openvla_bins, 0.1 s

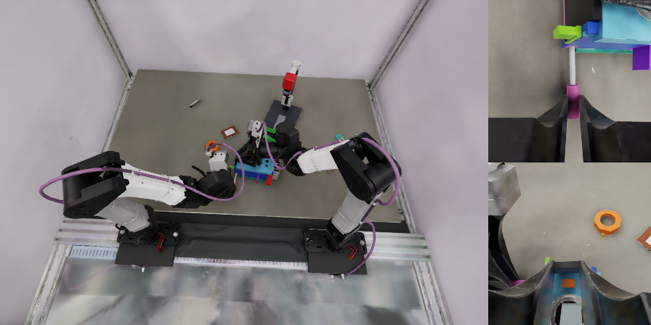R -20 -26 894, -96 -5 28, 20 -82 54, 27. L -44 87 915, 38 -24 89, 92 -1 -40, 13. Camera 869, 2 -49 -87

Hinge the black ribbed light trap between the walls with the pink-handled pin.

128 128 128 128 128 128 68 128 128 128 128 128 128 30
